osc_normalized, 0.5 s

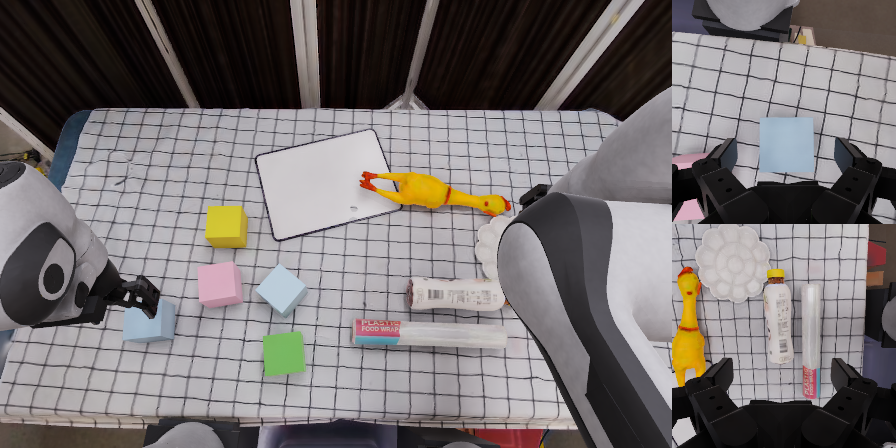R 331 -248 309, -1 0 -100, -100 2 1, 85. L 240 359 144, -29 -5 -96, -17 98 0, 85. Camera 159 1 833, 37 1 -93, 6 -100 1

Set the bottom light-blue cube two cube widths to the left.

done
